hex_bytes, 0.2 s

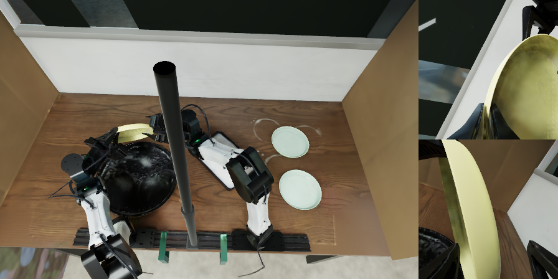R -216 716 527, -97 6 24, 18 -47 86, 62. L -305 665 465, 41 -10 91, 44 89 -10, 6. Camera 987, 2 84 55, 100 -3 0

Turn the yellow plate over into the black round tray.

7EF7D48038008008009B8800800800800800800FFF
